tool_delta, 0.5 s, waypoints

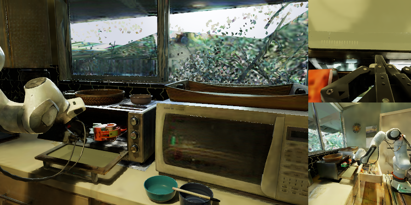R -301 320 865, 22 78 59, -94 0 35, 0. Camera 447, 0 17 98, 100 0 0

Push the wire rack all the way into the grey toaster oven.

R439498544501502502501
